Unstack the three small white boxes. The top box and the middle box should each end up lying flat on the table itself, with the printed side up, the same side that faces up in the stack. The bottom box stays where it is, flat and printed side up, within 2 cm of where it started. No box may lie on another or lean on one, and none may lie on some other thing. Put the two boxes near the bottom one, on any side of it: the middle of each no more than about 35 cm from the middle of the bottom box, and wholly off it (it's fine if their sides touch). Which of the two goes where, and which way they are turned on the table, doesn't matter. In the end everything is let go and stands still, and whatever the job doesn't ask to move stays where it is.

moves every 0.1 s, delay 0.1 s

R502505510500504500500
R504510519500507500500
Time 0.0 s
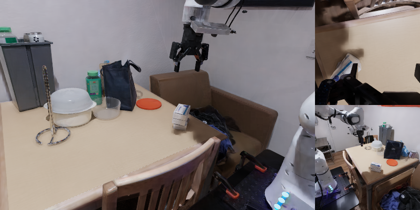C525 R531552434497600498409497458087e618467354

R507521539500514500500
R510529556501520499500
R513537569501524498500
R513541576500526498500
R511543578500528498500
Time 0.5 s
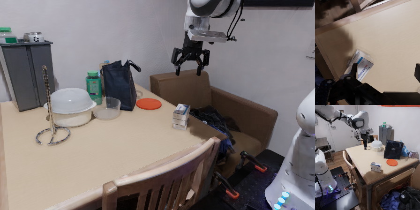C525 R535560448497600499403497476087e613466360

R509544579500528498500
R508549576501528498500
R507552573501528498500
R505555562501526498500
R503556552501525498500
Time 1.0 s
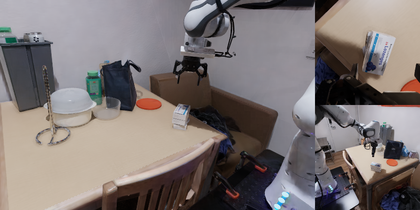C525 R540578473498600500401498511087e603468379

R501548537501519498500
R499539525501513499500
R498521516501508499500
R499508511501504499500
R500498509502502500500
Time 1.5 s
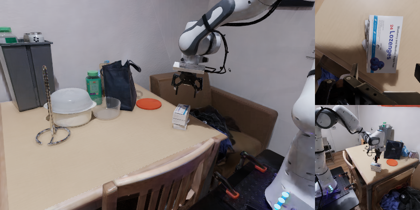C525 R541596483499600499405500530087e596474393

R500495508
R501495507
R502496506
R502497504
R502498503
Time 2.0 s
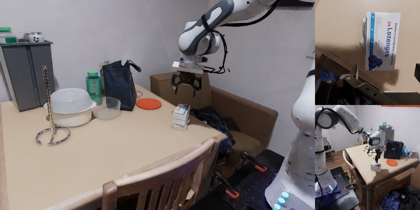C525 R541595485499600500405499531087e595474394

hold
hold
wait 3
R498506493
R496513488500501500500
R494523484
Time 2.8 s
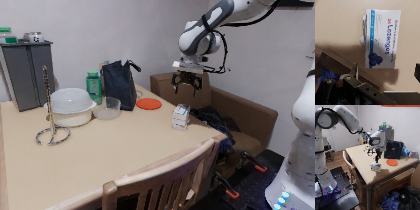C525 R541595485499600501405499532087e595474394

R493532481
R493538484
R495542488
R496543493
R497541496
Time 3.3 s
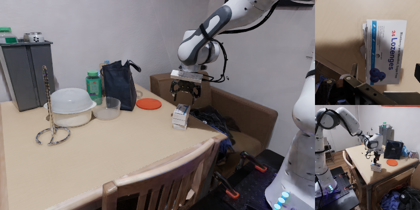C525 R540605481499600501405499532087e593475396

R497531497
R497523498
R497517498
R497511498
R497508498
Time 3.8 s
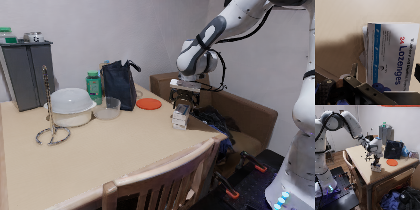C525 R540614481499600501405499532087e591478400

R497506497
R497505497
R497505497499500500460
R498504498499500500460
R498502499500500500460
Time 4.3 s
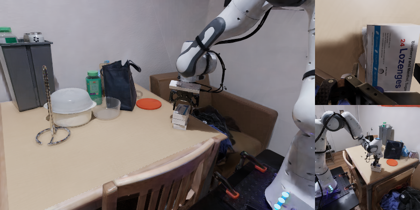C525 R540616480499600501405499532080e590479401

R499501500500500500460
R499499500500500500460
R500500500500500500460
R500500500500500500460
R500500500500500500460
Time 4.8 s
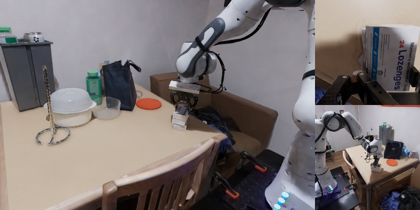C525 R539616480499600501405499532059e590479401

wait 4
R500495500
R500490500
R500480500
R500470499
R501472498
R503477496
R504484495
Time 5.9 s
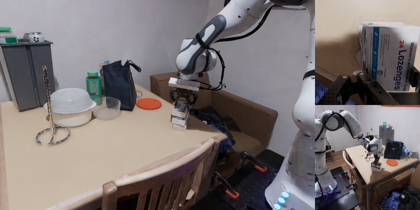C525 R538612481499600502405498532059e591478399

R505490495
R505492494
R504493496
R503494497
R502496499
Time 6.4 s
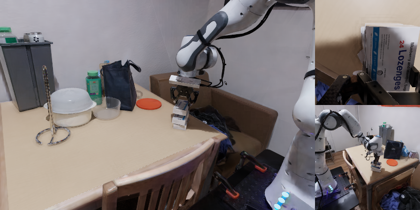C525 R539609480499600501405499532059e592477398

R501498499
R501501500
R501502500
R501502500
R501502500
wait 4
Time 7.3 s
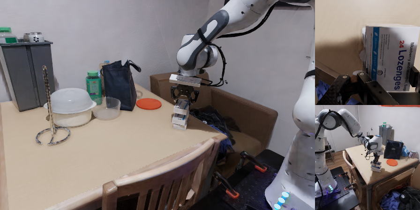C525 R539608480500600500405500532059e592476397

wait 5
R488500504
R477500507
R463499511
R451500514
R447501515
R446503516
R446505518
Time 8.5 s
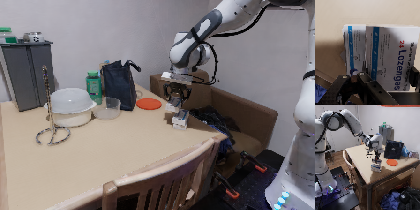C525 R528607483498600502405498532060e588479400

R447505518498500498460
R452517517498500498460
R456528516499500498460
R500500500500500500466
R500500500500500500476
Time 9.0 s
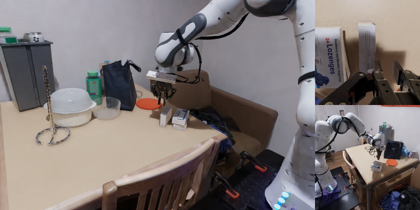C525 R512609487498600501405497532019e581486405

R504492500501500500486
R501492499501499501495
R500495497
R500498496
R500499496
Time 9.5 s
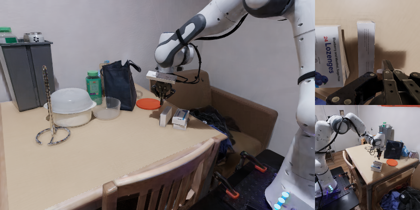C525 R513608488497600502406497533000e580486406

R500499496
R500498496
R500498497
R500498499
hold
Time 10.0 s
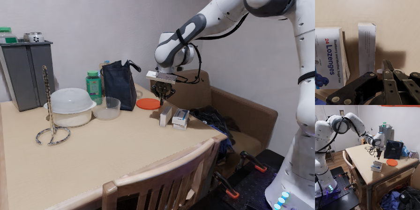C525 R513608487497600501406497533000e581486405

hold
hold
hold
hold
hold
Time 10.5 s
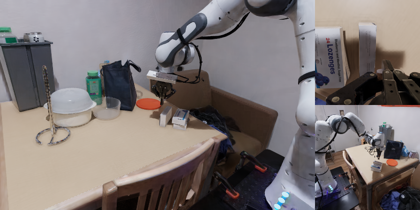C525 R513608487497600501405497532000e581485405

hold
R503501499499500498540
R507501498499500497540
R513502497499500497540
R518503495499500497536
R520504494499501498527
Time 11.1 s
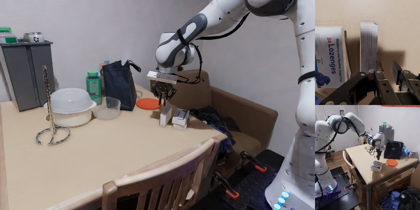C525 R514609487498600501405498532025e581485405

R520503494499501498518
R515505495500500499508
R511507497
R507511498
R504514499
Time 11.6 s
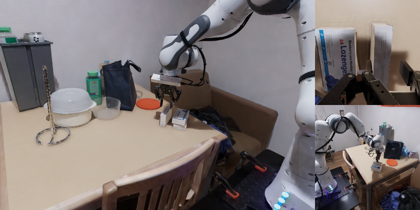C525 R519611485499600500405499532048e583484405

R503517501
R502519502
R501519504
R500519505
R500515505
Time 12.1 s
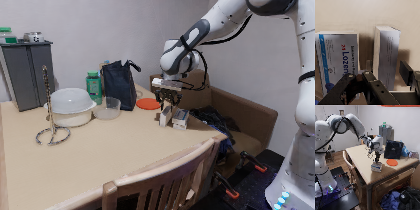C525 R520616484499600500405499532047e582485406

R500512506
R500508506
R500506506
R500505506500500499460
R500504506500500499460
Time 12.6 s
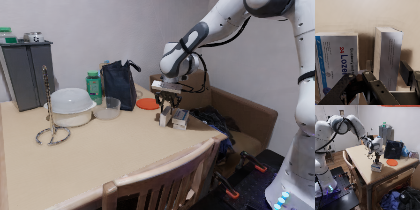C525 R520618483499600500405499532046e581486407

R500504506500500499460
R499503505501500499465
R498502504500500499473
R498502502500500499474
R498502501500500500474
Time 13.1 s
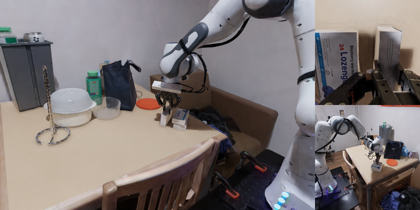C525 R520619485499600501405499532026e581487407

R499502500
R499502500
R499502499
R499502499
R498497500
R497492500
R496482500
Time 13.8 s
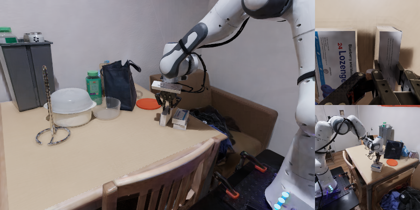C525 R520619485499600501405499532026e581487407

R495472500
R497474498
R500478496
R503483494
R504486492
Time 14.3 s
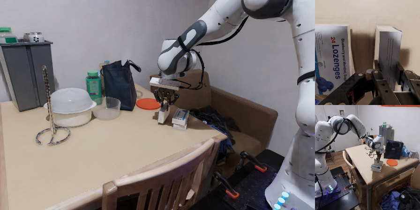C525 R517615487499600502405498531026e581487407

R505487492
R504488493
R503491494
R502495495
R502500495
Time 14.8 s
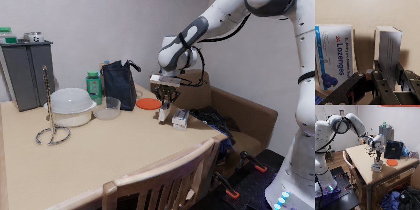C525 R518612486500600501405499531026e581485406

R501502496
R500503498
R499502500
R498501501
R497500502
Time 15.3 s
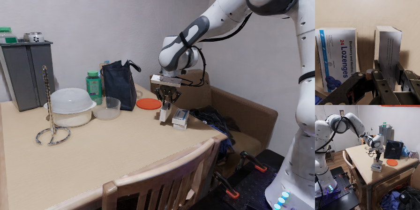C525 R519612485500600500405500532026e582485405

R498500502
R498500502
R498500502
R498500502
R498500502
R498501501
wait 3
R492501494500500501490
R485500487500499503490
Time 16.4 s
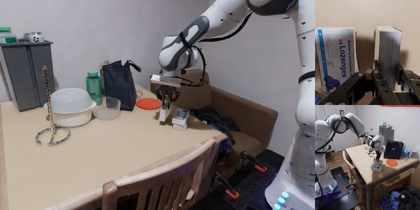C525 R518612485499600501405499532026e582485405

R477500480500495509490
R473500475501492515490
R475499472501489519490
R479497472501488520490
R483495473502487521490
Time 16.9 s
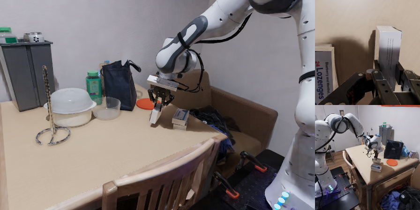C525 R506613478483599501405483525026e583484404

R483494474502487521490
R482494473503486521490
R481494473503486520490
R479495474503486520490
R477496475503487521490
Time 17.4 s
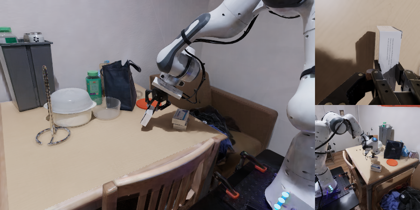C525 R497611468456590498411456510026e589482406

R475498477503487522490
R473500479502487522490
R471503480502487523490
R469505482502487524490
R471511485501490521490
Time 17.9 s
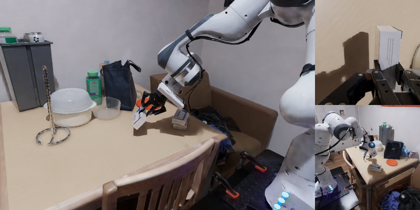C525 R488610457436576491424435495026e598487415

R474515490501493517490
R476515495500495513490
R478510500500497510490
R481507504500499508490
R485504507501500506490
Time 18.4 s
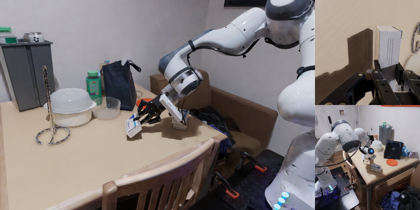C525 R483617450426566484435425488026e606500429

R488503509501501505490
R490503509501501504490
R491502509501501504490
R492503509501501503490
R493503509501501503490
